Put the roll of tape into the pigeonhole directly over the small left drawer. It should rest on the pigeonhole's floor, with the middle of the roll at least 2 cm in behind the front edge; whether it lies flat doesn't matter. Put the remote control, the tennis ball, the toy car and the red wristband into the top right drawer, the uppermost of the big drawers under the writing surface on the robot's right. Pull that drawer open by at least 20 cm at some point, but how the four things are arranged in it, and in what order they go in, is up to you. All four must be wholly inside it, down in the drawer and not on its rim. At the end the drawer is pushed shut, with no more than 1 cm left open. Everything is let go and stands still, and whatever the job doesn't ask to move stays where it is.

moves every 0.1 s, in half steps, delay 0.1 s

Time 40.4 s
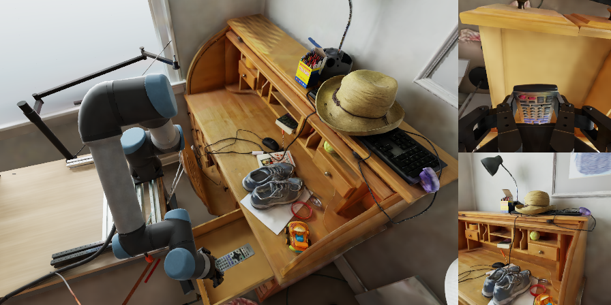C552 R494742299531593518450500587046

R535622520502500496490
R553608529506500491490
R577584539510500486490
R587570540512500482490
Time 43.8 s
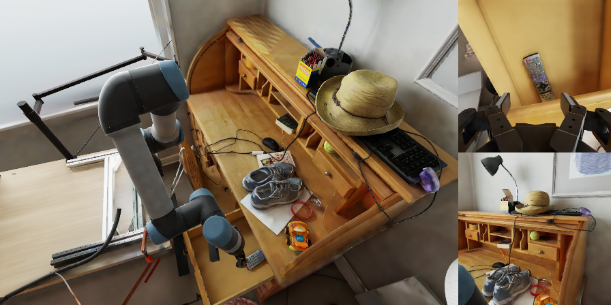C552 R519729313529595507487497599066

R558440526503564512500
R561444526503564512500
R561448526503566512500
R563446525503566512500
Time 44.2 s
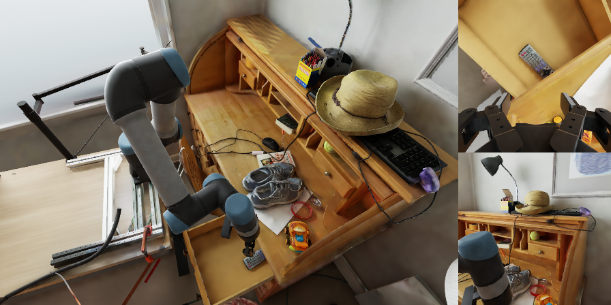C552 R530717318520598498533495594066

R564448527503566512500
R564448527503564512500
R565456528505566511500
R567462527504566509500
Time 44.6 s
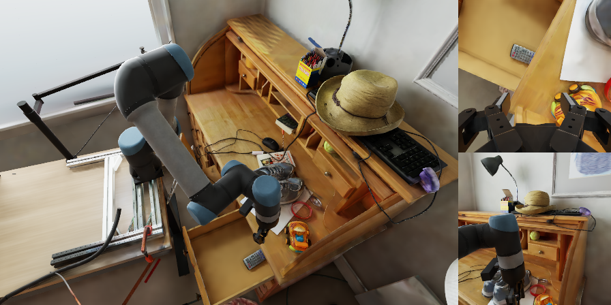C552 R541709323511599495565496576066

R575480524504566507500
R578494522503564505500
R583516519504564502514
R586530517503562501514
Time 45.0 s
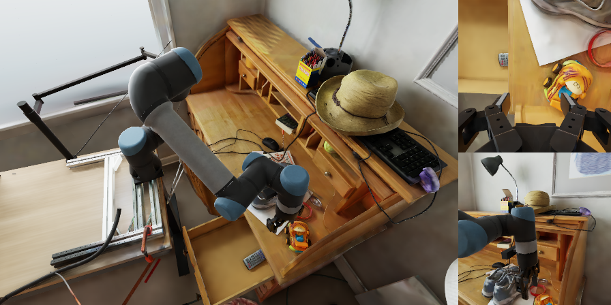C552 R555706327505600494591498542067

R581540513502554499513
R574540510502548499500
R551530507500534500500
R537520504500524500500
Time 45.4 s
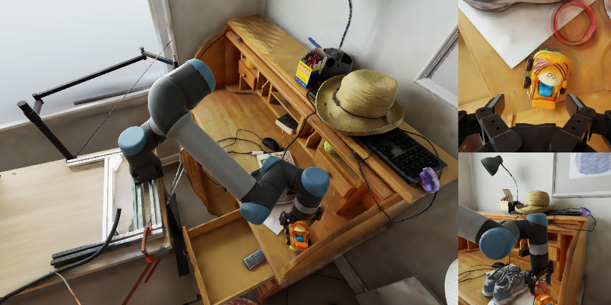C552 R570714330503600494600497506080

R514508503500510500500
R507502500
R499500498
hold
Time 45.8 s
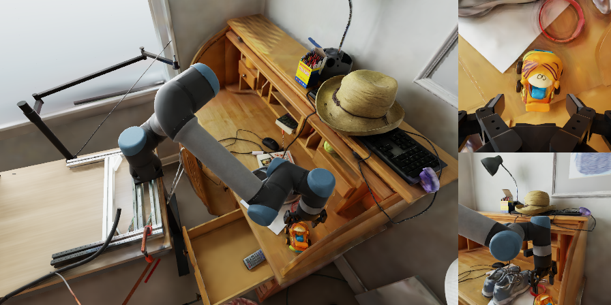C552 R572715330503600494600497502080

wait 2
R503512493503502501500
R505524487504506502500
R510548476509510503500
R514564471511514505500
R511574478509510503500
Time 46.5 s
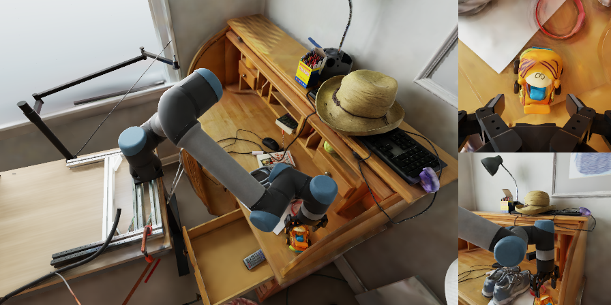C552 R573720328501600498600499498080

R505574489504506502500
R499560496
R499550498
R499526498500500500460
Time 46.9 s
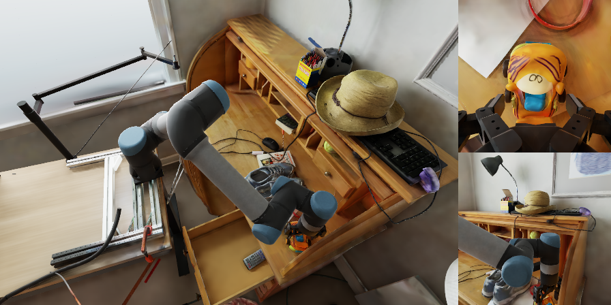C552 R575733326500600500600500494080

R497514499500500500460
R497504499500500500460
R497502499500500500460
R497502499500500500460
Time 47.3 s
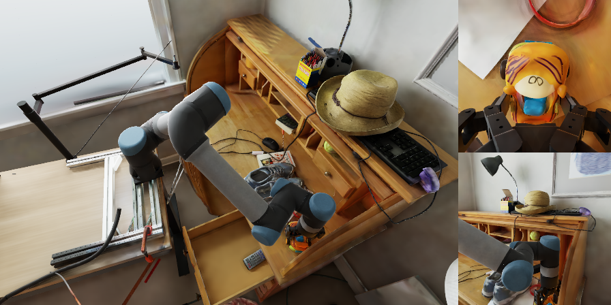C552 R575734325500600500600500494068

R497502499500500500460
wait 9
R493488500
R488474501
R473440496
R460416491
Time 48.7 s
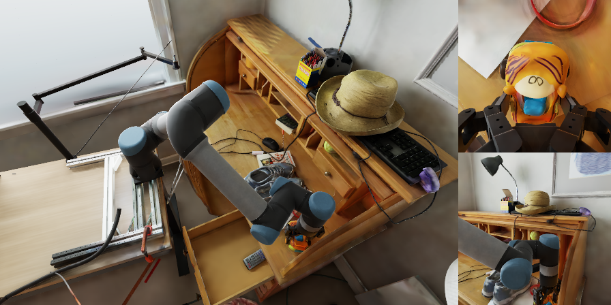C552 R573732326500600500600500494067

R425422476
R399446465
R373476451
R365488447
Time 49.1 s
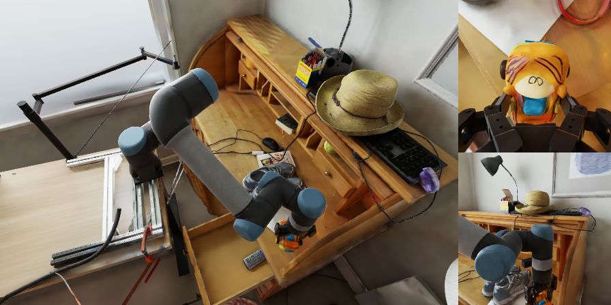C552 R559721321500600500600500494067

R360496443
R360494443
R360496443
R361500445
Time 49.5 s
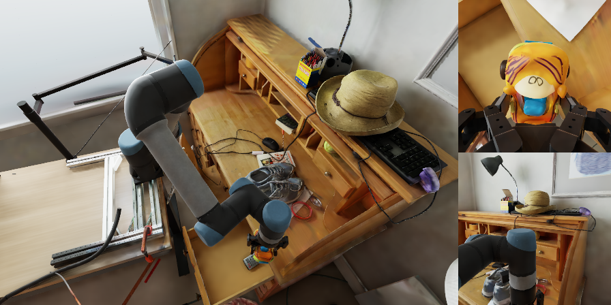C552 R530721310500600501600500494067

R366522446
R373544448
R400584459
R423608468
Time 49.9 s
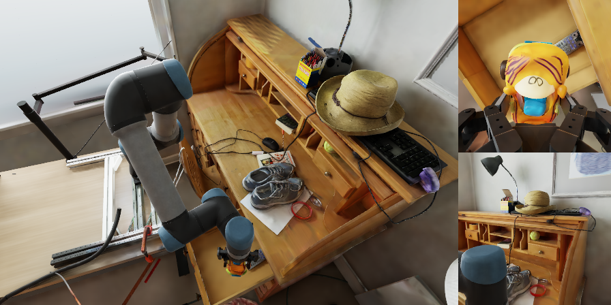C552 R509727302500600500600500494067

R456636481
R472644487
R487642495
R486634497
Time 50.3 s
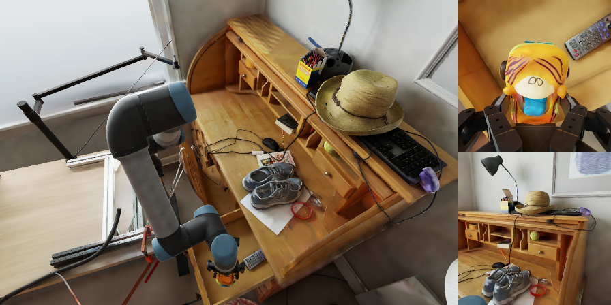C552 R501755298500600500600500494067

R490606500
R493584500
R497556499
R499544498
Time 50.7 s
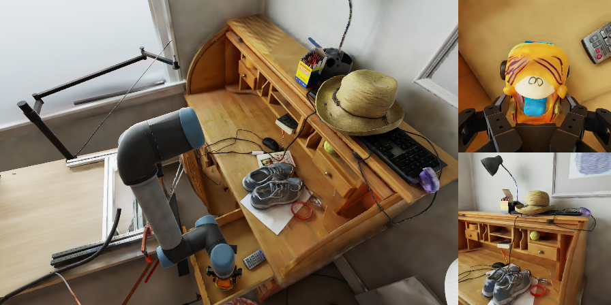C552 R500772298500600500600500494067

R501522497500500500515
R501510497500500500515
R501500497500500500515
R501500497500500500511
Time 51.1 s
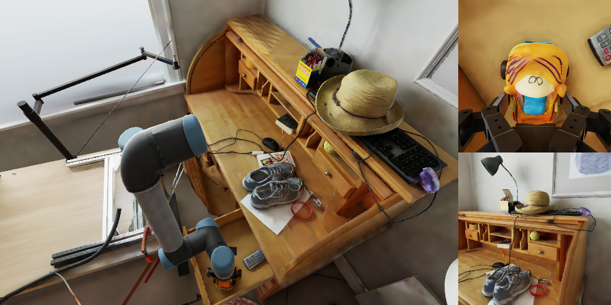C552 R500775298500600501600500494077

hold
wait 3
R500486500500500500495
R500470500500500500495
R500430500500500500495
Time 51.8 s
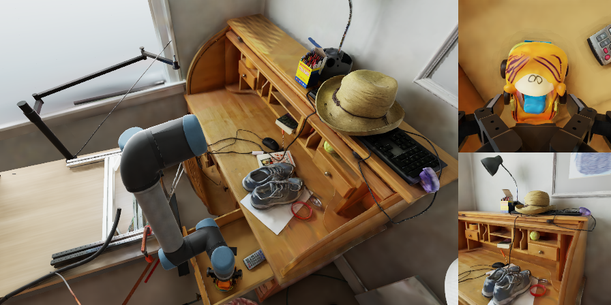C552 R500773298500600501600500494080

R500398500
R504366502500498500500
R508354504500494500500
R522354514499482498500
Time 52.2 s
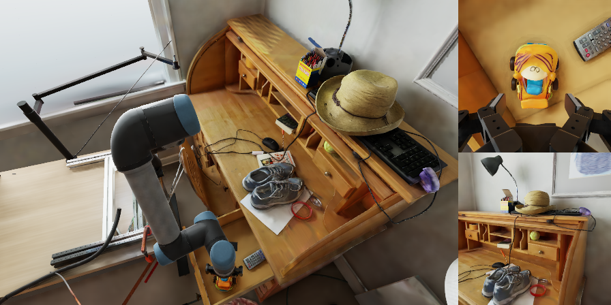C552 R500755298500600501600500495077

R533360521497472499500
R550382531497458499500
R559398537497452499500
R570424542498442497491
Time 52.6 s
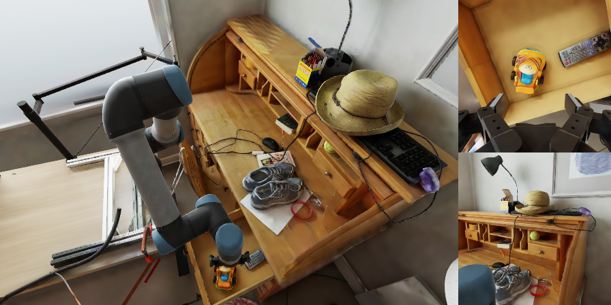C552 R506732302500600500599500514077

R574438544498440497491
R577448547499436498491
R579450548497438499500
R579450548499438498500
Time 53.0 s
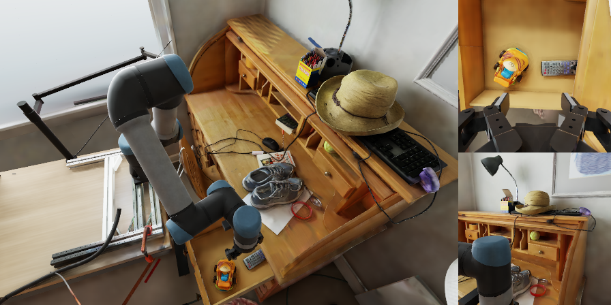C552 R521721311501600500583499555068

R576450548498438497500
R576450548499436498491
R576452548496436498491
R580458550499438498492
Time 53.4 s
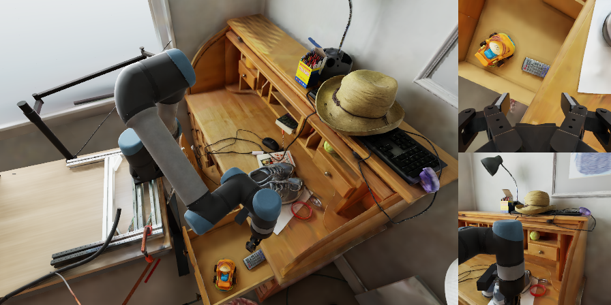C552 R535712319502600500555499584059

R581466552499438498500
R585476554499438498500
R586484555498438497500
R588496559501440497500
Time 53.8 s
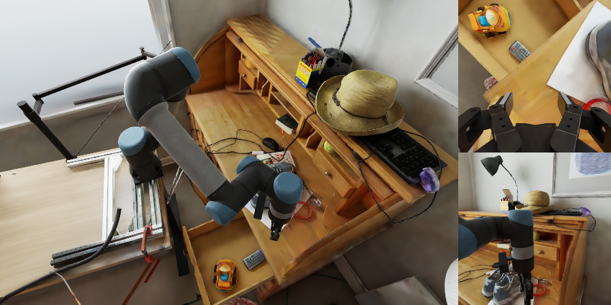C552 R550708328503600500518500598059

R590502558501440497500
R591512559501442497500
R594518560501442497500
R595524561501444497500
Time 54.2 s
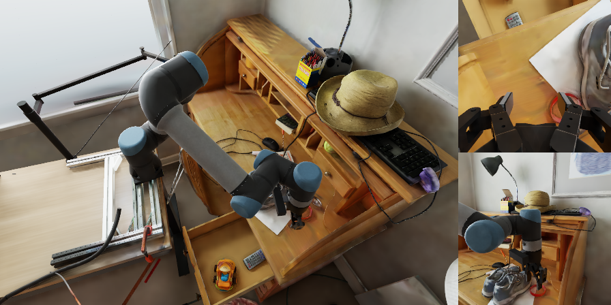C552 R567709339505600502481499598059

R595524561501444497500
R589538556499458498483
R585552551500470500483
R562550535500486500474
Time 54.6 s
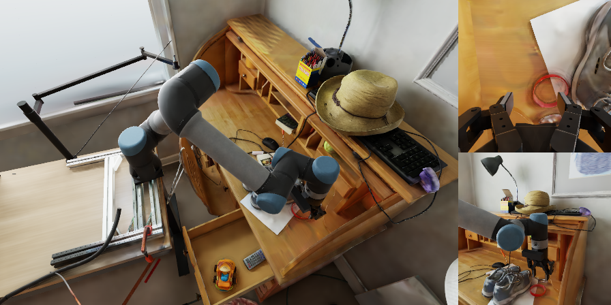C552 R583716348506600503454500589044

R542538522500494500488
R517518510500500500490
R507506507
R501498504
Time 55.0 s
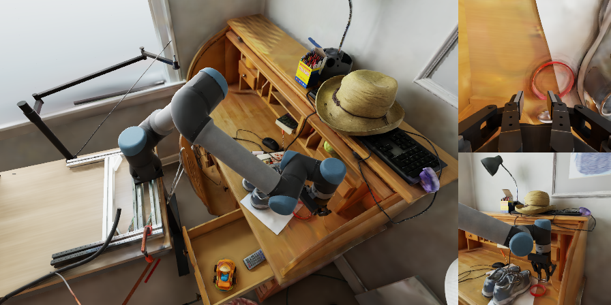C552 R588720351506600503452500588032

R502498503
R502498503
R501498504
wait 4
R502510499
R502520499
R505550497
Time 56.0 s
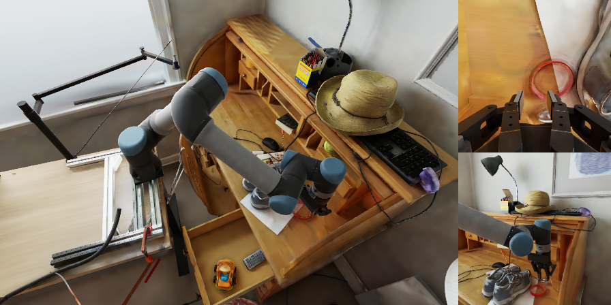C552 R589722351506600503452500588032

R505574497
R506584498
R504578499
R501562502
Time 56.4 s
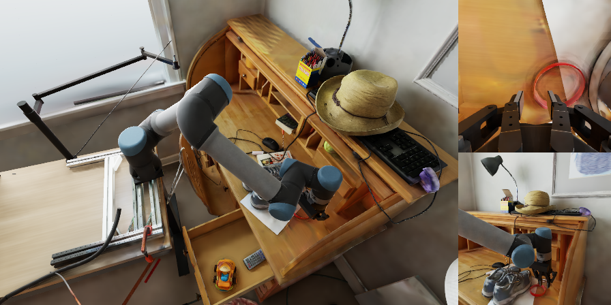C552 R590733350506600503452500588032

R498550501
R497534502
R498528501
R498520501501500502468
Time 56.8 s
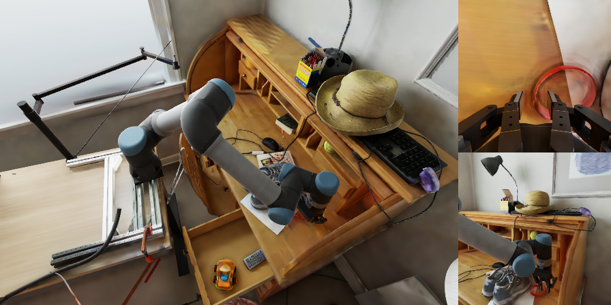C552 R590739350506600503452500588032

R498516501501500502468
R498510501501500502469
R498508501500500500484
R498508501500500500493
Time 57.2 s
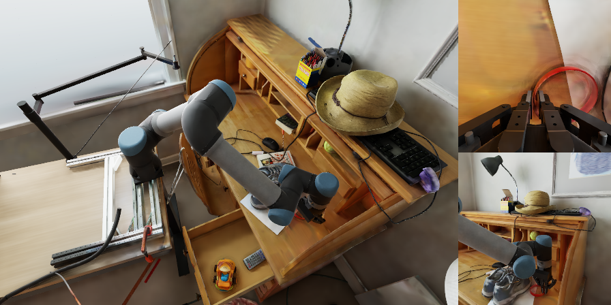C552 R590740351506600503452500588007

R498506501500500500493
R498504501501500502493
R498504501
R498506501
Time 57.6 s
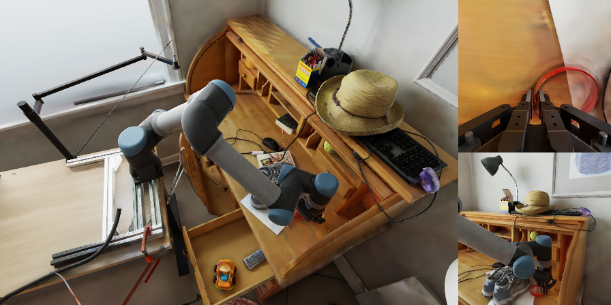C552 R590741350506600503452500588007

R498506501
R498506501
R498506501
R498506501
R498506501
R498506501
R498490501
R497476499
R497434495
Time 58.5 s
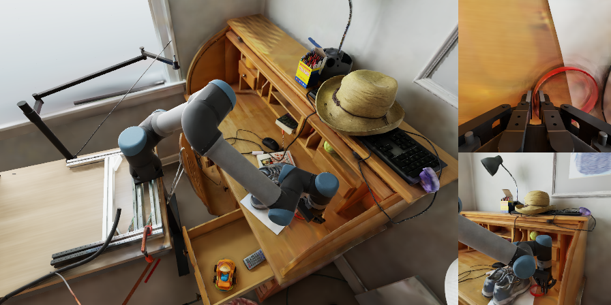C552 R590740351505600503452500588007

R496398491
R480368477
R463364470
R425392454
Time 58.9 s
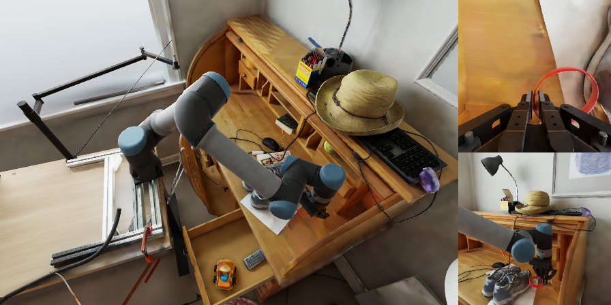C552 R587720348505600504452499588007

R398422446
R372462437
R366480434
R361496435
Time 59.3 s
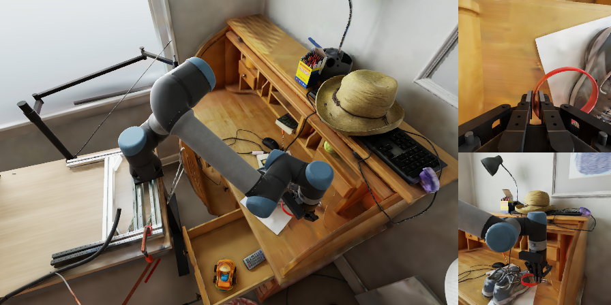C552 R566711338505600504452499588007

R361496435
R361500437
R359504438
R366532456499502498493
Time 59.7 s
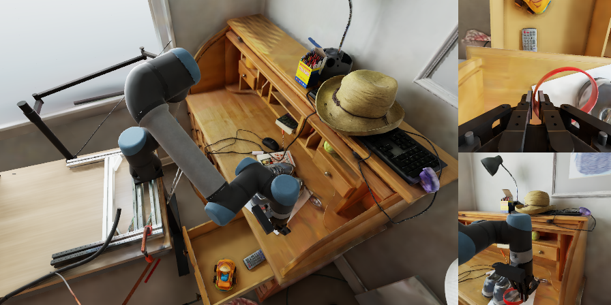C552 R543712328505600504452499588007

R373556473499504498493
R397592502499508498493
R417608520500510500493
R441628530500510500493
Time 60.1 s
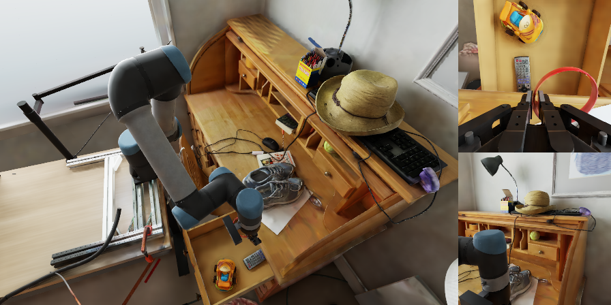C552 R520727326506600503455500590007

R451636528500508500493
R470646520
R481650515500504500493
R493648507
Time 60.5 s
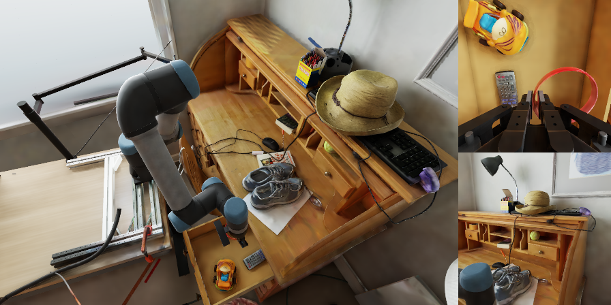C552 R514753330506600503459500591007

R498644504
R501616502
R501590502
R500558500
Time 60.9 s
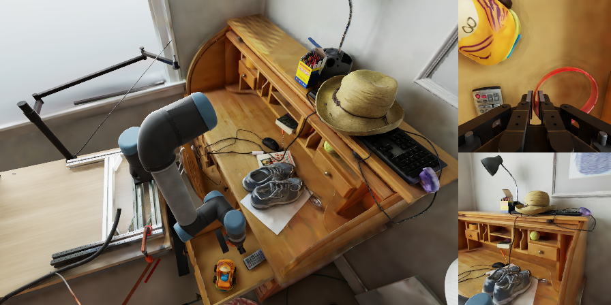C552 R514775331506600503459500591007

R501546497
R501524497500500500517
R501510497500500500517
R501500497500500500517
